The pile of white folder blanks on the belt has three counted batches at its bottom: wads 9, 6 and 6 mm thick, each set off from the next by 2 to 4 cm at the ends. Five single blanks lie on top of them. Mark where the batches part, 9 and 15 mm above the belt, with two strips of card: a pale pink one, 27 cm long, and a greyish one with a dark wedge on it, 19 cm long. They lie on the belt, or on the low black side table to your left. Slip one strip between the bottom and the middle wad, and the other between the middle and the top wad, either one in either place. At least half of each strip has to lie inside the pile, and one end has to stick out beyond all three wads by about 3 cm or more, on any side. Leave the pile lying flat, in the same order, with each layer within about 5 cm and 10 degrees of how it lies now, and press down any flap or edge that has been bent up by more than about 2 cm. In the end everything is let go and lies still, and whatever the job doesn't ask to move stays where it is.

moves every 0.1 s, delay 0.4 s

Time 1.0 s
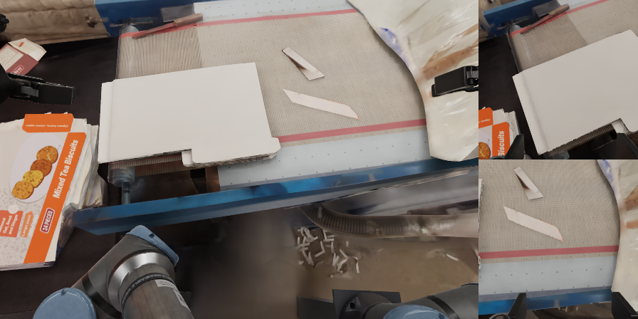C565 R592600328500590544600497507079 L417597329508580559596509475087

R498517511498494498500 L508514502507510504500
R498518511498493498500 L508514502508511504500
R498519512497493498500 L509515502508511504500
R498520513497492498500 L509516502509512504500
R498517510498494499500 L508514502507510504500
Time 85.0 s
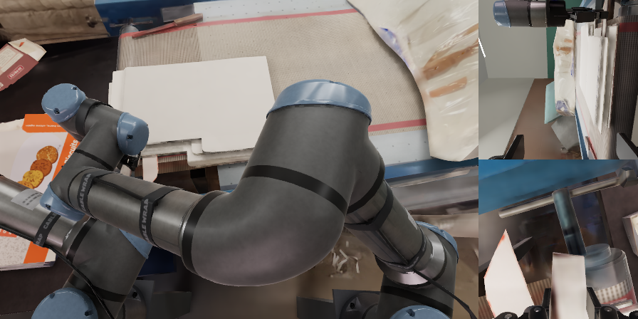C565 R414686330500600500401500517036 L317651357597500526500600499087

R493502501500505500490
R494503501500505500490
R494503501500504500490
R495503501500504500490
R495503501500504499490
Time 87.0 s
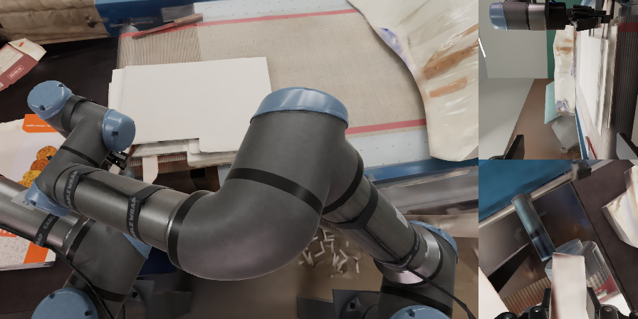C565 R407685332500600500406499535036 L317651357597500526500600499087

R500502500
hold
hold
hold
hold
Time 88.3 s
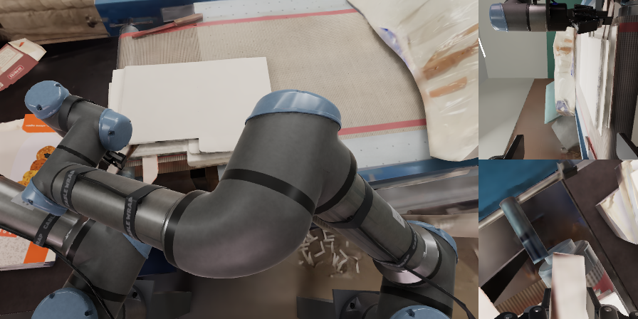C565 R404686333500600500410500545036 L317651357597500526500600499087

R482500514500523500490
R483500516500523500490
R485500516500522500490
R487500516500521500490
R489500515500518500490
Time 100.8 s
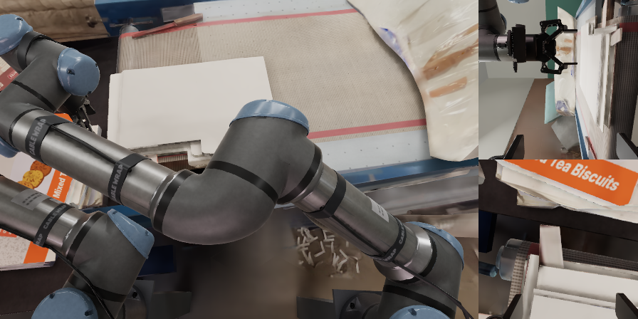C565 R396665351500600500469500595087 L317651357597500526500600499087

hold
hold
hold
hold
hold
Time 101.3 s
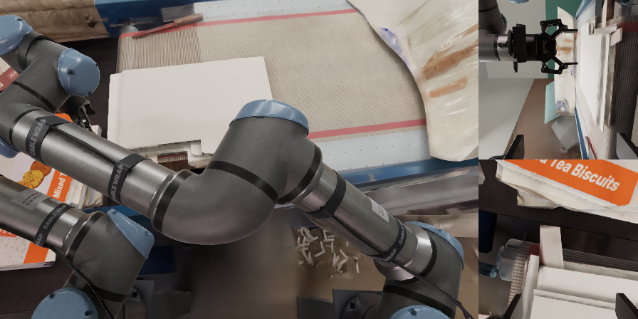C565 R396666351500600499469501595087 L317651357597500526500600499087

hold
hold
hold
hold
hold
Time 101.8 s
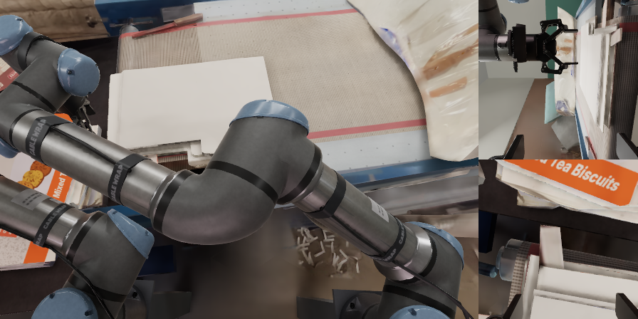C565 R396666351500600499469501595087 L317651357597500526500600499087

done
